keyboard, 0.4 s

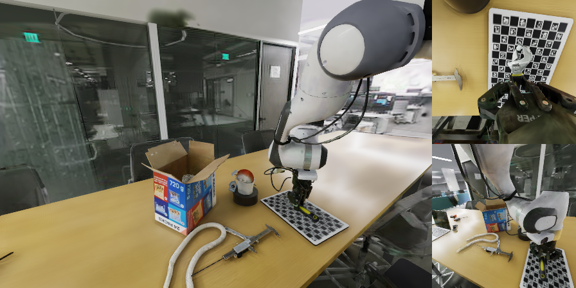R 342 490 641, 0 100 1, 86 -1 51, 26. Camera 531, -1 29 96, 100 3 0

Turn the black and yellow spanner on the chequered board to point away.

> f10 x26
